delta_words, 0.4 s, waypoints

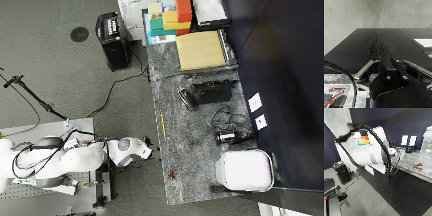R -72 1486 193, 39 92 6, -15 -1 99, 36. Camera 1427, 0 95 30, 100 0 0

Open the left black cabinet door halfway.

R right 41 down 89 away 9 cw 1 close 1
